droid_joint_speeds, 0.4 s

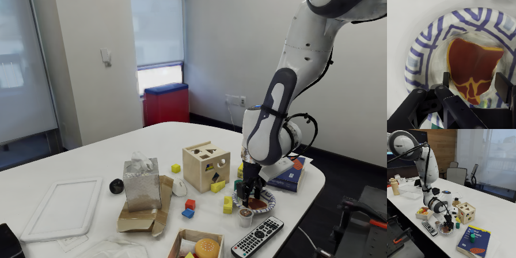R joints -26 52 3 -119 -16 171 2, 495 -181 24, 0 0 -100, 20 98 0, 60. Camera 154 534 599, 60 -71 -36, -77 -64 -2

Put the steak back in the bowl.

[-0.02, -0.19, 0.03, -0.11, 0.00, -0.09, -0.02, 0.22]
